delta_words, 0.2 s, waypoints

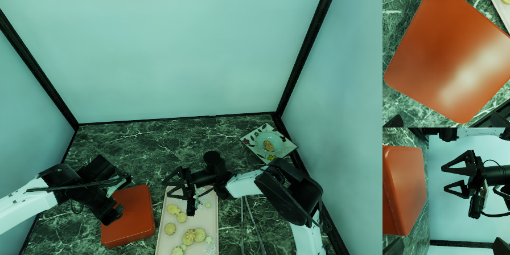R -104 658 302, -96 6 -27, -6 -100 -1, 94. L -297 669 246, 9 99 10, 77 0 -64, 93. Camera 813, -3 74 67, 100 3 0

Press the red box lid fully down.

R right 0 open 1 L left 2 up 7 away 1 tipright 1 open 1
